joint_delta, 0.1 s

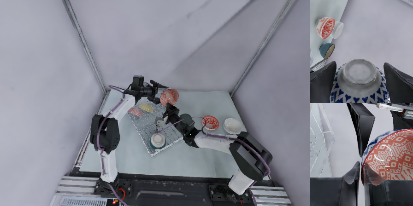R joints 45 102 54 48 7 -82, 408 20 237, 79 61 1, 8 -11 99, 4. L joints -14 114 98 -16 43 -87, 473 37 271, 44 -82 -36, 45 -15 88, 75. Camera -83 70 830, 65 3 -76, 4 -100 -1

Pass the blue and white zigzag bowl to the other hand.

R500498502514505497496 L502502503486502509501
